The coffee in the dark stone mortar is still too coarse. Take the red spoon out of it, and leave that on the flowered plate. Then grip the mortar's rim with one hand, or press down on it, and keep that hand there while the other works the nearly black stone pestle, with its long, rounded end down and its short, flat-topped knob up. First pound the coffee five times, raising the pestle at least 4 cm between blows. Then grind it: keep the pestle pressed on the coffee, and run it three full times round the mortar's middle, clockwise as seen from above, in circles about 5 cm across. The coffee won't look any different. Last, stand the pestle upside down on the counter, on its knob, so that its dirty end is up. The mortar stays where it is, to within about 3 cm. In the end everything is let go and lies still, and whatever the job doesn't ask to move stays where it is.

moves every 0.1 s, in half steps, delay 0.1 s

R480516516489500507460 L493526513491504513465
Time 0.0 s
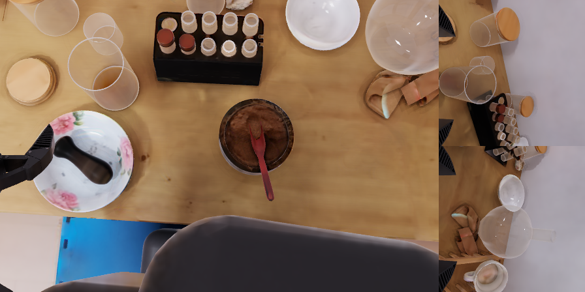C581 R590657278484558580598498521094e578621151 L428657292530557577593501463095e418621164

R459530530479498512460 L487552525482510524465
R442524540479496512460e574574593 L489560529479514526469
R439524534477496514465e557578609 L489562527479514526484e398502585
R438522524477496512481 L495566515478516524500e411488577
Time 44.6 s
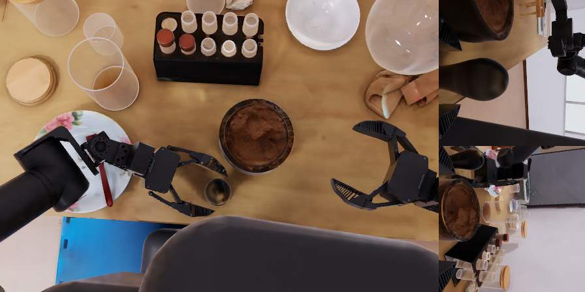C581 R543682281409512541541500591095e625619208 L500710262591526467466499406067e405642235

hold
L475490511
L448480519
L436478527
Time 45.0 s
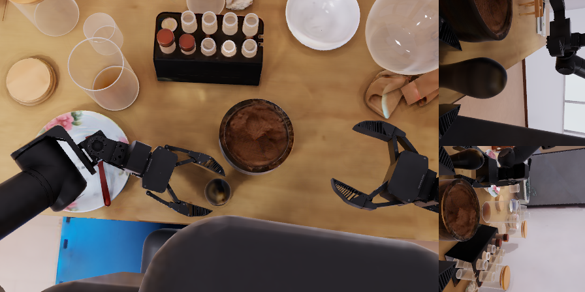C581 R543682281409512541541500591095e625619208 L495709262590527466465498406067e403640235

L439454530
L437432533
L435422531
L438418526
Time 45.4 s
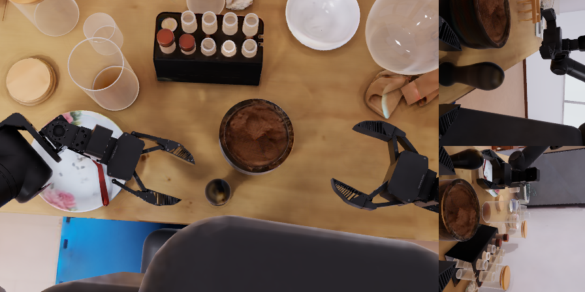C581 R543682281409512541541500591095e625619208 L482698268590527467466498406067e394632235

L465448516e471470491
L493482507e495496490
L504496500
L500496504
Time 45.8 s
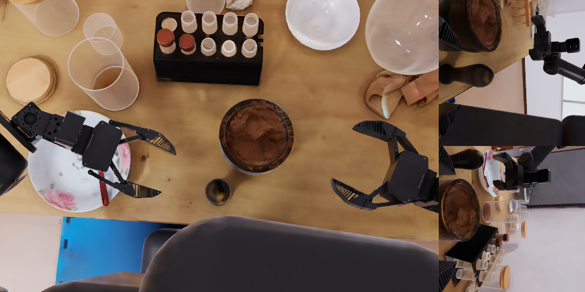C581 R543682281409512541541500591095e625619208 L478692269590527467466498406067e389627234

L500496504
L500496504
L500496502
hold
hold
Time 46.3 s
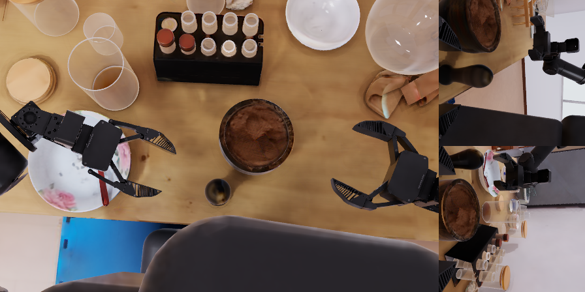C581 R543682281409512541541500591095e625619208 L478691270590527467466499406067e389627234

hold
hold
hold
hold
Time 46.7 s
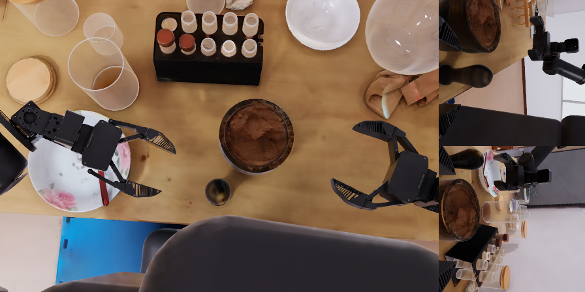C581 R543682281409512541541500591095e625619208 L478691270590527467466499406067e389627234

hold
hold
hold
hold
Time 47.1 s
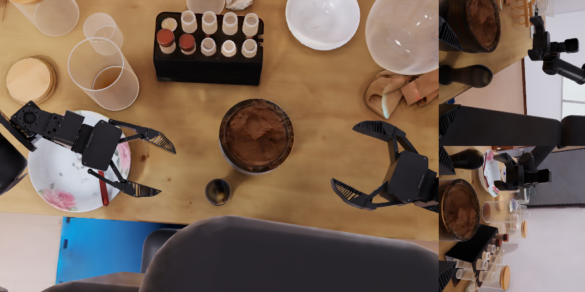C581 R543682281409512541541500591095e625619208 L478691270590527467466499406067e389627234

hold
hold
hold
hold
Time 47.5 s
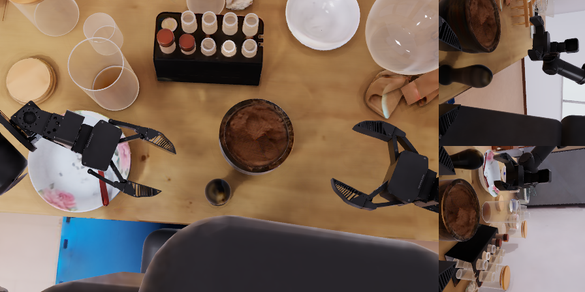C581 R543682281409512541541500591095e625619208 L478691270590527467466499406067e389627234

done
